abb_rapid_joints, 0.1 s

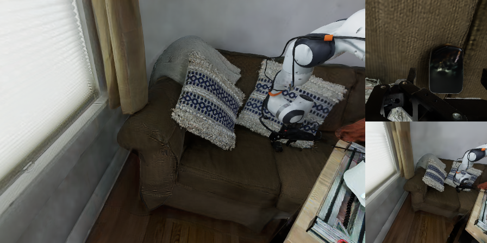R joints -13 73 -19 -106 94 163 -68, 340 -337 168, 4 -4 -100, 71 70 0, 84. Camera 166 685 932, 56 -57 -60, -68 -73 6
MoveAbsJ [-13.2,73.1,-19.1,-105.8,94.4,163.3,-67.7], vmax, fine, tool0;
g_MoveTo 83.8;

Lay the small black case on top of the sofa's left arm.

MoveAbsJ [-13.9,74.4,-18.7,-104.5,93.0,163.5,-66.0], vmax, fine, tool0;
g_MoveTo 83.5;
